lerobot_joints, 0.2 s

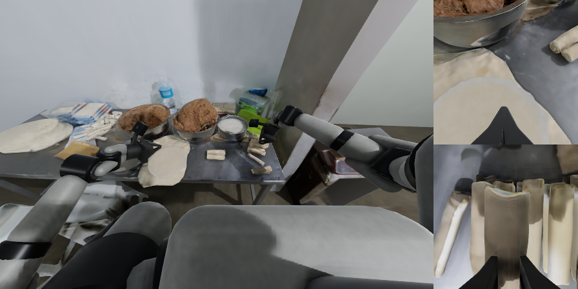R joints -35 43 -39 -104 -9 55 -66, 547 -173 80, 10 24 -97, 93 -38 1, 15. L joints 47 64 62 -137 58 35 -39, 439 314 158, 69 -50 -53, -59 -81 1, 0. Torso joints 476. Base. Camera 63 61 565, 69 0 -72, 0 -100 0
{"right_j1.pos": -35.1, "right_j2.pos": 43.2, "right_j3.pos": -38.7, "right_j4.pos": -104.4, "right_j5.pos": -9.3, "right_j6.pos": 55.1, "right_j7.pos": -65.9, "right_grip.pos": 16, "left_j1.pos": 47.2, "left_j2.pos": 64.0, "left_j3.pos": 62.1, "left_j4.pos": -136.9, "left_j5.pos": 57.9, "left_j6.pos": 35.0, "left_j7.pos": -39.1, "left_grip.pos": 0, "t1.pos": 475.7, "forward.pos": 0.0, "left.pos": 0.0, "turn_left.pos": 0.0}

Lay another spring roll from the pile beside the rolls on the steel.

{"right_j1.pos": -35.2, "right_j2.pos": 43.2, "right_j3.pos": -38.7, "right_j4.pos": -104.5, "right_j5.pos": -9.2, "right_j6.pos": 55.2, "right_j7.pos": -66.1, "right_grip.pos": 14, "left_j1.pos": 47.2, "left_j2.pos": 64.0, "left_j3.pos": 62.1, "left_j4.pos": -136.9, "left_j5.pos": 57.9, "left_j6.pos": 35.0, "left_j7.pos": -39.1, "left_grip.pos": 0, "t1.pos": 475.7, "forward.pos": 0.0, "left.pos": 0.0, "turn_left.pos": 0.0}
